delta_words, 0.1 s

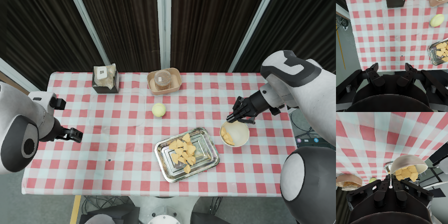R 253 764 281, -64 72 -25, 20 -16 -97, 4. L -346 650 168, 0 100 0, 100 0 -6, 84. Camera 897, -1 93 38, 100 1 0

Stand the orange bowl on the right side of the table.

R right 29 down 17 away 26 cw 1 tipleft 5 close 4 L right 0 close 1
